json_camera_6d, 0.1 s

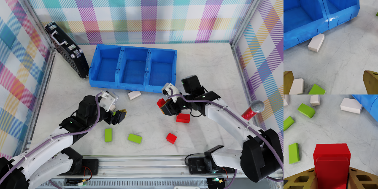R 103 54 902, -66 18 73, 53 -58 62, 31. L -113 52 904, 59 -28 76, 75 54 -38, 85. Camera 950, -2 -50 -87
{"right": {"position": [0.103, 0.054, 0.902], "rotation": [-0.532, -0.797, -0.287, 0.528, -0.577, 0.624], "gripper": 0.031}, "left": {"position": [-0.113, 0.052, 0.904], "rotation": [0.303, -0.794, -0.527, 0.749, 0.540, -0.384], "gripper": 0.085}}

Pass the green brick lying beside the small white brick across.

{"right": {"position": [0.133, 0.073, 0.915], "rotation": [-0.731, -0.656, -0.187, 0.484, -0.692, 0.535], "gripper": 0.000}, "left": {"position": [-0.125, 0.061, 0.922], "rotation": [0.238, -0.924, -0.301, 0.867, 0.341, -0.362], "gripper": 0.086}}
